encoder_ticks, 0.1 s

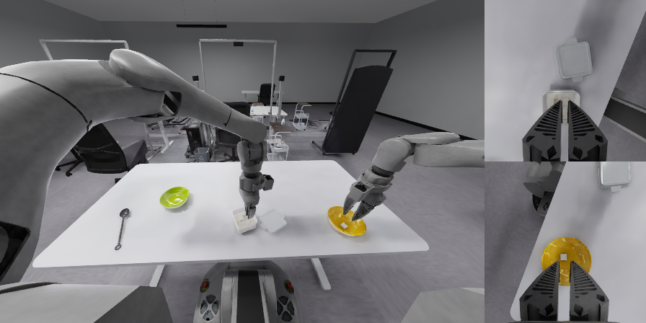R joints 64 -87 -154 -102 -6 10 70, 264 -451 88, 0 0 -100, 90 43 0, 27. L joints -37 9 122 -92 -118 61 8, 273 -2 70, -1 0 -100, -93 -36 0, 14. Base. Camera -114 27 615, 84 1 -55, 1 -100 0
2774,1060,297,883,1983,2162,2839,27,1623,2149,3440,1005,710,2747,2135,14,0,0,2048

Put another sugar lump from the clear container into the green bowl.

2774,1060,297,883,1983,2162,2839,28,1622,2131,3451,1018,710,2734,2126,15,0,0,2048
